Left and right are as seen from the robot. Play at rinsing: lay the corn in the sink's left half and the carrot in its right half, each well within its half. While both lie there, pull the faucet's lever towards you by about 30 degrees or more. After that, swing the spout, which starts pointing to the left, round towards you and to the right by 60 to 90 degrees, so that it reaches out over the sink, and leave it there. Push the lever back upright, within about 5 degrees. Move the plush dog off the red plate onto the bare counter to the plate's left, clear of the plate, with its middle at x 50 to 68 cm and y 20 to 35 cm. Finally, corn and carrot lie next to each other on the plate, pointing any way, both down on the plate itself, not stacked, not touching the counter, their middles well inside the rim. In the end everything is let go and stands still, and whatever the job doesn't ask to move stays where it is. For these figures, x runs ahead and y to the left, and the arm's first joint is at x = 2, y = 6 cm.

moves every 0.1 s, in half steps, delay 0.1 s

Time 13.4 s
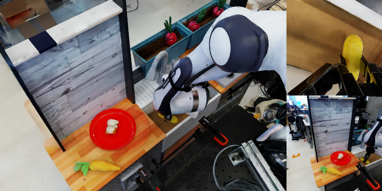C556 R526748388486599498460492409028e559587338

R496524516506494501490
R497526514506494501490
R497526514506494501490
R497522514506496501490
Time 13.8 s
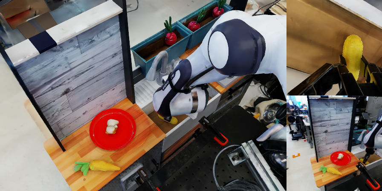C556 R526750388486599498460492409028e558589338

R497516514506496501524
R497510514506496501524
R497508514506496501524
R497506512506496501518
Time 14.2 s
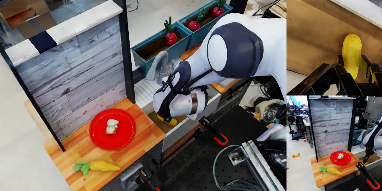C556 R526752389486599498460492409039e558591338

R498506510504496501509
R499506504
R500504502
R498500501
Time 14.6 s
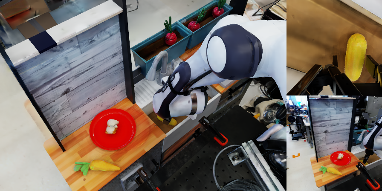C556 R526752390486599499462494408052e558592338

R498498500
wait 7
R501448496
R501400494
R500352490
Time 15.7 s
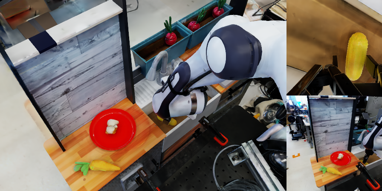C556 R525751391486599500462495408052e558590338

R502320482
R507354473496502499510
R496358448494502499510
R485364428492502498509
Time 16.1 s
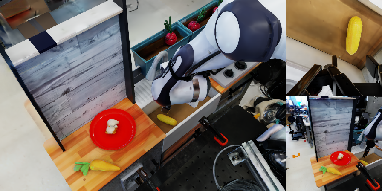C556 R523732394485599503463497407058e558574336

R464392413493500496500
R451416406493500494500
R444438402494498492500
R460460420494500492500
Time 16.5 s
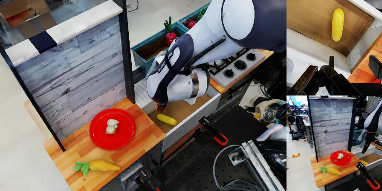C556 R516718385485599502465496407063e556561330

R464474427496500491500
R465484434496500491500
R457488432498500491500
R463490442498500493500
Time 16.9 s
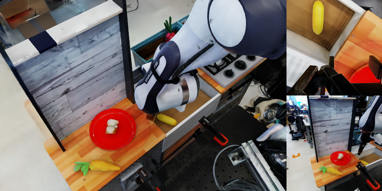C556 R507716375487599500467496406063e548557325

R458488443499500494500
R456488442500500492500
R451488439502500492500
R459488447501502494500
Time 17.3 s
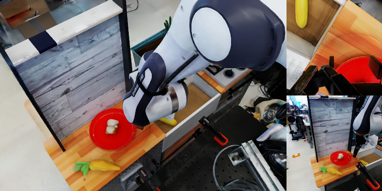C556 R498717366489599499470496405063e541557321

R456488444501502494500
R456488444501502494500
R453490441502500492500
R461490449501500494500
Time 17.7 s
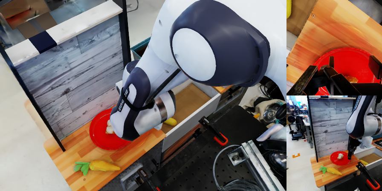C556 R489717358491600499472497404063e533557315

R457490448500500492500
R455492448500500492500
R448492444500500492500
R456492452499502494500
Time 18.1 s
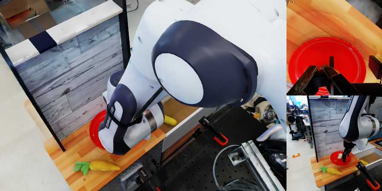C556 R480717349493600500475498403063e526557309

R452494451498502491500
R450496451498502491500
R446498450498500491500
R453500458500500492500
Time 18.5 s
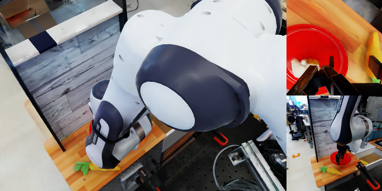C556 R472717341495600500477499403063e521557303

R458504463500502492500
R466506469500502492500
R471508476500502492500
R476510482499502494500
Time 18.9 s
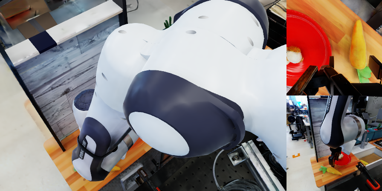C556 R464716333497600500479499402063e517557297

R481510485499504494500
R484508490499504494500
R489508493499504494500
R489506493499504494500
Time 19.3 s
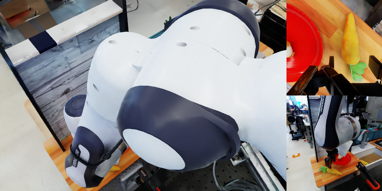C556 R460717330498600500480500402063e515558294

R491506494499504494500
R492506492499504494500
R493506494499504494500
R498506500499504494500
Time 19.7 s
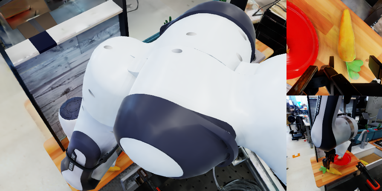C556 R458717328498600500481500402063e514559293

R501506502499504494500
R505506505499504494500
R507506506499506496500
R507506506499506496500
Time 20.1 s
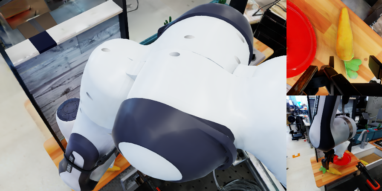C556 R457717328499600500481500402063e513559292

R505506505
R501504502
hold
hold
